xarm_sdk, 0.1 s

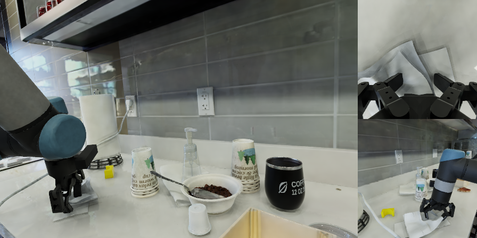R 285 299 14, 13 16 -98, -63 -75 -21, 59. Camera 139 -313 288, 68 72 -10, 72 -69 -7
arm.set_servo_cartesian([285.1, 299.1, 13.8, -168.1, 0.1, -40.0])
arm.set_gripper_position(594)

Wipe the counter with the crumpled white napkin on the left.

arm.set_servo_cartesian([285.9, 282.7, 13.9, -168.1, 0.2, -40.1])
arm.set_gripper_position(597)
